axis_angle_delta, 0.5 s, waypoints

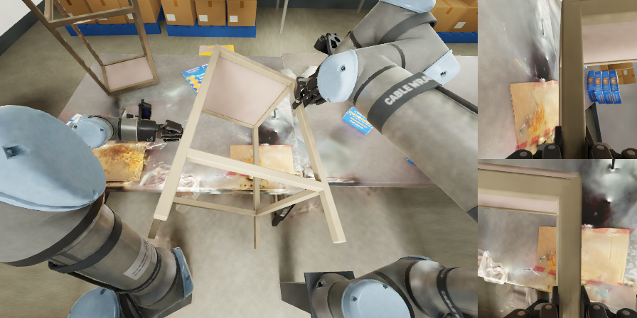R 516 -198 996, 12 37 -92, 4 -93 -37, 21. L 532 168 844, 17 -92 -34, -16 -37 91, 21. Camera 66 0 1428, 52 -2 -86, -2 -100 1

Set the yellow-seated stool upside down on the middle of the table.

right position: 5.5 -1.1 -1.8; rotation: 0.37 0.86 -0.35 27.5; gripper: 0.0
left position: 6.6 0.4 3.7; rotation: 0.35 0.87 -0.35 27.4; gripper: 0.0
